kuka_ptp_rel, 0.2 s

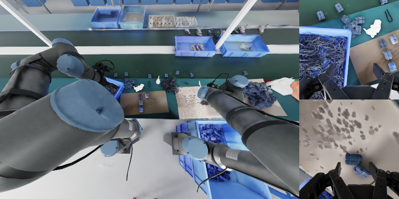R joints -106 -92 -132 -46 90 -62, 344 -480 54, 0 0 -100, 71 -70 0, 67. L joints -52 -93 -102 -246 -79 231, 382 303 219, 24 -6 -97, -26 -96 -1, 87. Camera 71 1 759, 37 3 -93, 2 -100 -2

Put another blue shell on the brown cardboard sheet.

R: PTP_REL {A1 -0.01, A2 -1.59, A3 -0.71, A4 2.21, A5 -0.06, A6 0.08}
R: GRIP(67.3)
L: GRIP(87.4)
